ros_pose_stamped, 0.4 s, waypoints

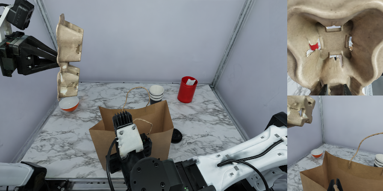R 49 67 344, 90 44 1, 44 -90 0, 3. L 138 213 493, 26 -91 -33, -96 -27 -1, 21. Camera -176 7 647, 77 -1 -64, 0 -100 2
right_pose: {position: {x: 0.0486, y: 0.0666, z: 0.3435}, orientation: {x: -0.687, y: -0.158, z: -0.692, w: 0.157}}
right_gripper: {position: 0.0030}
left_pose: {position: {x: 0.1378, y: 0.2128, z: 0.4933}, orientation: {x: 0.649, y: -0.494, z: 0.464, w: 0.346}}
left_gripper: {position: 0.0212}

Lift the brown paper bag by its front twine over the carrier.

right_pose: {position: {x: 0.0419, y: 0.0656, z: 0.3308}, orientation: {x: -0.687, y: -0.165, z: -0.692, w: 0.147}}
right_gripper: {position: 0.0000}
left_pose: {position: {x: 0.1377, y: 0.2131, z: 0.4924}, orientation: {x: 0.653, y: -0.492, z: 0.460, w: 0.346}}
left_gripper: {position: 0.0000}
